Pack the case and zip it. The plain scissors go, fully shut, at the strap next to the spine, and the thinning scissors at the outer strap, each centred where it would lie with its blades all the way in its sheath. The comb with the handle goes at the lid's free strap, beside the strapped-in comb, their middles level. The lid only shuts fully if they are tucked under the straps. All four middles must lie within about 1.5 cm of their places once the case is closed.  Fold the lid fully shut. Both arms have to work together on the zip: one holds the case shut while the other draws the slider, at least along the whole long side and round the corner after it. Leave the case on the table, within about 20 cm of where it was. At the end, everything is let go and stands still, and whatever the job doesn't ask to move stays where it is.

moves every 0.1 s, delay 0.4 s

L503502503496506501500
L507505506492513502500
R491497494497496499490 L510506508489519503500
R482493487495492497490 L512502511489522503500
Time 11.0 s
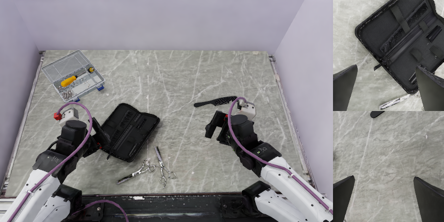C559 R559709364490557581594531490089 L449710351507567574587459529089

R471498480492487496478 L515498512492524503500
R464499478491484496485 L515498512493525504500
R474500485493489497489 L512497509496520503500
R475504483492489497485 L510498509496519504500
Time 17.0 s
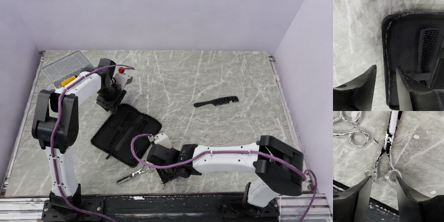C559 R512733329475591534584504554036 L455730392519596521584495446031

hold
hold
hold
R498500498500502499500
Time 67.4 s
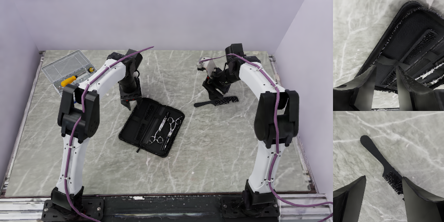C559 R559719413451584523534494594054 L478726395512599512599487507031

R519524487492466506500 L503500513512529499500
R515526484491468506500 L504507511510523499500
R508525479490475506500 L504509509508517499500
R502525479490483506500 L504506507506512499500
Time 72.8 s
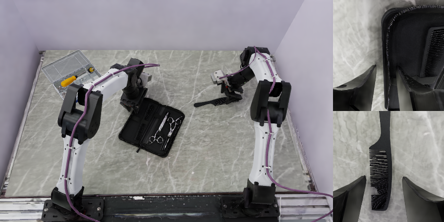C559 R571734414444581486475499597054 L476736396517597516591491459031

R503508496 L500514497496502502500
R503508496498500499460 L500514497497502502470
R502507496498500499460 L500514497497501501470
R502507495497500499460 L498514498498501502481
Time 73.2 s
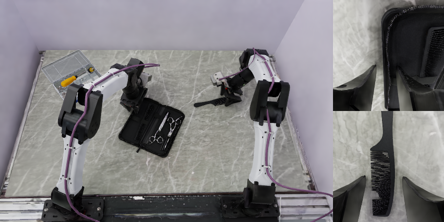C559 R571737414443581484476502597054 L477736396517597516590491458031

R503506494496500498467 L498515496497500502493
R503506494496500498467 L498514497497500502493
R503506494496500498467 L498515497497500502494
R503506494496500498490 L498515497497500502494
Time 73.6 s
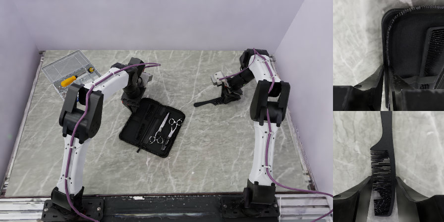C559 R571737414442580485476500597034 L477736397517597515590491457008

R503506494496500498490 L498515497497500502494
R503506494496500498490 L498515496497500502494
R503506494496500498490 L498514496497500502494
R503506494496500498490 L498515497498500502494
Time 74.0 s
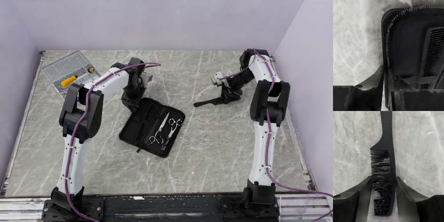C559 R571737414442580485476500597034 L477736397517597515590491457007

R503506494496500498490 L498515497498500502494
R503506494496500498490 L498515497498500502494
R503506494496500498490 L498515497498500502494
R503491497500500498490 L499508498499500501494
R503477501504500497490 L499502499501500500494
R503466504507500497490 L499498500502500500494
R494459496506505496490 L493496491502496500494
R483452489506511496490 L487495482503491500494
R471452484506517496490 L482495474502487500494
R462455489509520496490 L478495467499484500494
R462462498510518497490 L480496472498485501495
R461471499509519498490 L485496480498489501495
R463476499508521498490 L489496488498492501495
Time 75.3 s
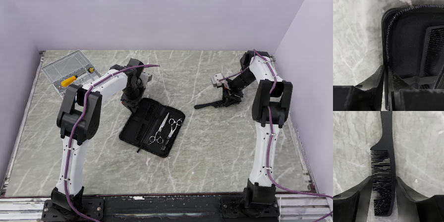C559 R570735407444582486484506599034 L476736395518596520591491460007

R466477497508520499490 L490496491498494501495
R463472498509521499490 L490496491498495501495
R459469499510522500490 L490496491498495501495
R461470499510521500490 L490496491498495501495
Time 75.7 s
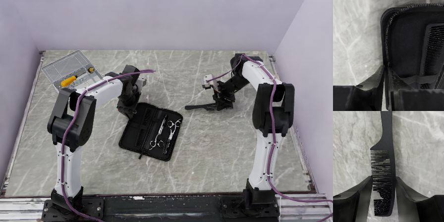C559 R561731401446584493498507600034 L474735389517596520594490466006

R459471497509522501490 L491496492498496501519
R459472497509522501490 L493496495498497502519
R460473497509522501490 L495496498499499501517
R458472494508522502490 L500488505503500500500
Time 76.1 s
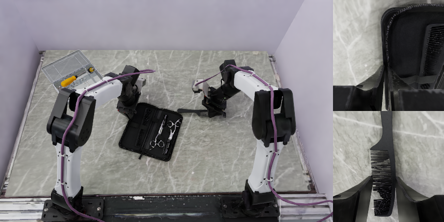C559 R551732392450587501519510598034 L474735388517596521594490469006

R456473493508523503490 L502481507506501498500
R458473493508522503490 L503476509507501498500
R456473492508523504490 L497468509507501497519
R454473490507522505490 L489464508505501497519
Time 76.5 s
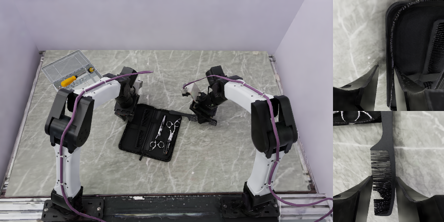C559 R543731386454588508534510594034 L472736386515597518596490472024

R453473487506521506490 L483462507503502497513
R451473485506521506490 L476463506502503496532
R450473484505522507490 L472465506502505496532
R452473484506521508490 L472469504502506495523
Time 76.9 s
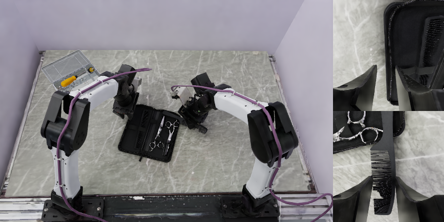C559 R533731378461590517554508584034 L470729385515597520596491473042

R451473483505522509490 L470471503501506495516
R450473482505522509490 L470471504502507494514
R451472483505521509490 L473471504502507494510
R449472483505521510490 L471471504502507494500
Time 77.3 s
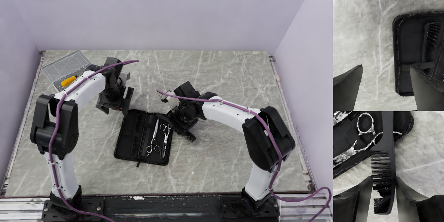C559 R523730372466592522567507574034 L460722385515597519597490476073

R447471483505522510490 L471470504502507493500
R448472485504521510490 L472472504502507493500
R449475485504523509490 L477482504502506494500
R452478486504525508490 L483493503503507495500
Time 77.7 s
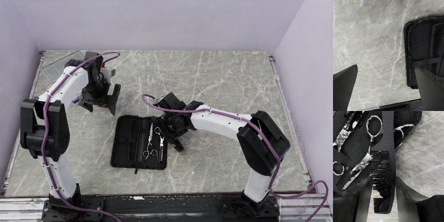C559 R513730362473592528581506558034 L446715383518597516597486478088

R458478489505524508490 L490500504503507495500
R456477487505524508490 L497500506504507496500
R455476486505526508490 L502500506504506496500
R458476489505524508490 L506500507504506497500
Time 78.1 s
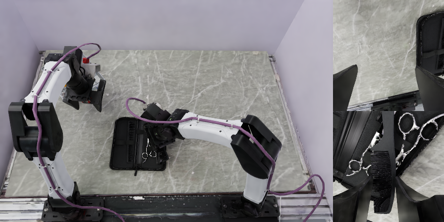C559 R501729353475592531590510543034 L436710382521597514596482479088

R457477486505524508490 L507499507504505497500
R460478485505525508490 L506498508504505497500
R464477489505523508490 L506498508504505497500
R466480488505521508490 L506498508504504497500
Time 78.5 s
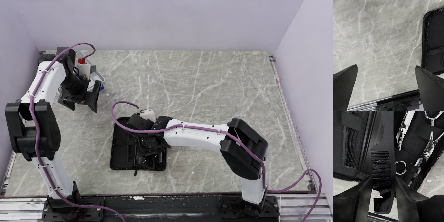C559 R490728346480592535596511525034 L434710382522597514596481478088

R471483490505519507490 L504498508503503498500
R473484493506517506490 L503498507503502499500
R476484496506513506490 L501499506
R483486499506509505490 L500499505
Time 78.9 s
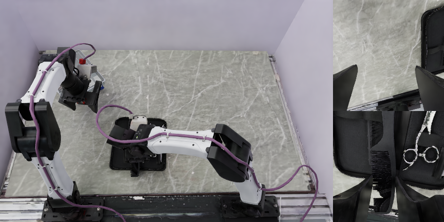C559 R482728340485592537599513509034 L434710382524596514595480475088

R488486503506505504490 L499499504
R490488504506503503490 L499499503
R490487504505502503490 L499499502
R490489503505501503490
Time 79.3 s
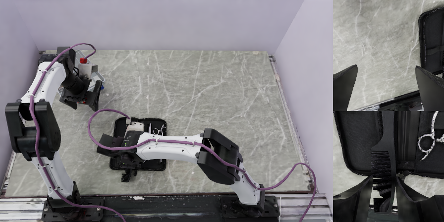C559 R477730336490591539599513495034 L435710383526595515594479473088

R490490502505500503490
R491492502504500502490
R491494502504500502490
R491492501504500502490
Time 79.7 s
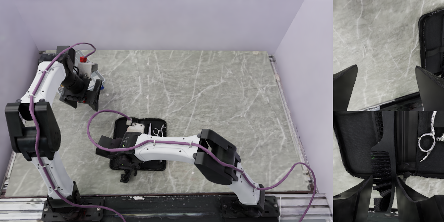C559 R477731336492591540599512491034 L435710384526595517594480473088

R490489501504500503490
R489486501504500504490
R489485501504500504490
R489485501504500504490
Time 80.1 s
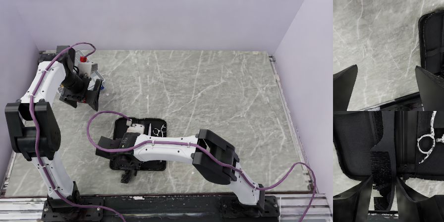C559 R477733336494591540599511491034 L435710384526595517594480472088

R489485501504500504490
R489485502504500504490
R491487502504500504490
R494490503504500503490
